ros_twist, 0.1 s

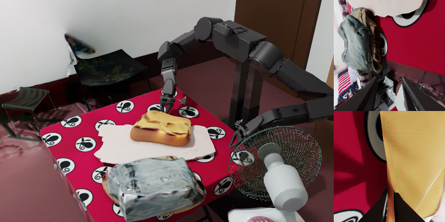R 315 -168 48, 50 37 -79, 62 49 62, 9. L 265 309 116, 76 -20 -62, -60 16 -78, 39. Camera 1260 1243 1230, -46 -68 -56, -83 56 0

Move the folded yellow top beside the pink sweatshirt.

right_twist: {linear: {x: 0.000, y: 0.000, z: 0.000}, angular: {x: 0.00, y: 0.00, z: 0.00}}
right_gripper: {position: 0.021}
left_twist: {linear: {x: 0.000, y: 0.000, z: 0.000}, angular: {x: 0.00, y: 0.00, z: 0.00}}
left_gripper: {position: 0.038}
